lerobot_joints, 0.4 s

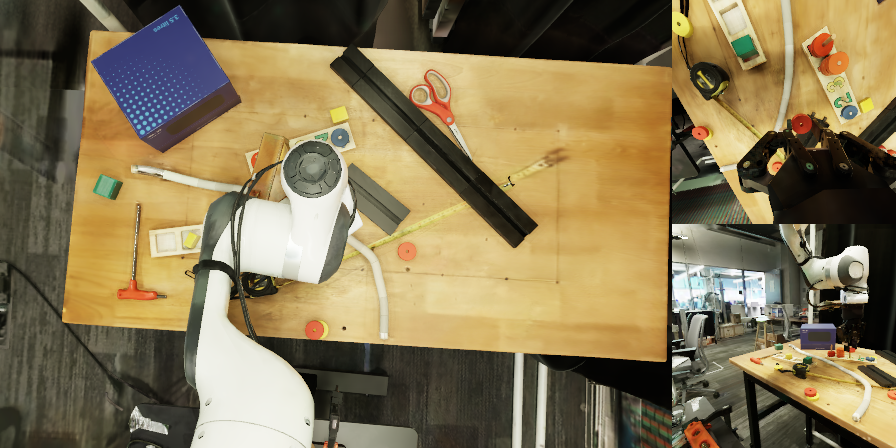R joints 5 26 -6 -104 4 132 95, 653 -9 93, 2 2 -100, 99 -16 2, 35. Camera 547 -51 1023, 6 1 -100, 12 -99 0
{"j1.pos": 4.7, "j2.pos": 26.4, "j3.pos": -6.2, "j4.pos": -104.3, "j5.pos": 4.4, "j6.pos": 131.6, "j7.pos": 94.9, "grip.pos": 43}

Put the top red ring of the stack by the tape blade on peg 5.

{"j1.pos": 7.2, "j2.pos": 33.1, "j3.pos": -2.8, "j4.pos": -92.5, "j5.pos": 1.3, "j6.pos": 125.7, "j7.pos": 87.8, "grip.pos": 0}
